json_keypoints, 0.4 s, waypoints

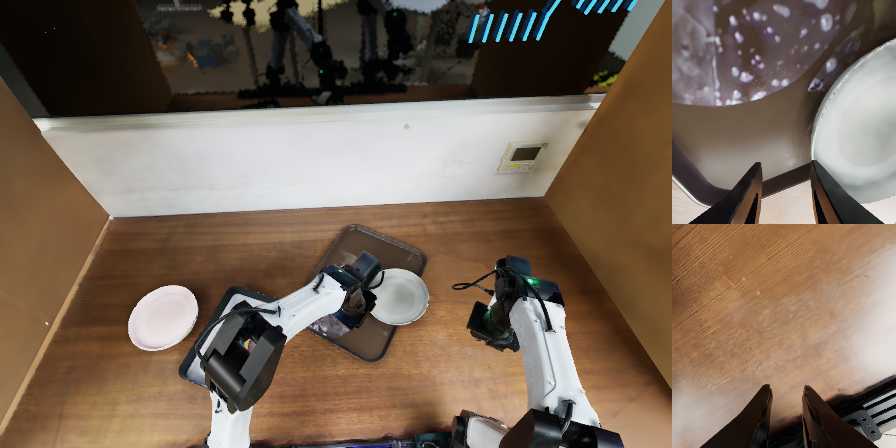R 194 -318 151, 5 -5 -100, -57 -82 1, 19. L 303 -59 76, 13 -26 -95, 68 -67 28, 29. Camera -69 26 889, 65 -3 -76, -6 -100 -1
{"right": {"points": [187.7, -311.5, 271.1, 205.5, -301.4, 151.2, 183.0, -333.6, 151.6]}, "left": {"points": [286.6, -27.5, 190.5, 319.6, -75.8, 82.9, 285.8, -42.7, 68.9]}}

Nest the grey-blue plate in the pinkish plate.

{"right": {"points": [187.5, -311.4, 271.1, 205.6, -301.3, 151.2, 182.9, -333.8, 151.6]}, "left": {"points": [282.9, -53.6, 187.4, 318.8, -105.1, 82.1, 283.9, -73.4, 66.4]}}
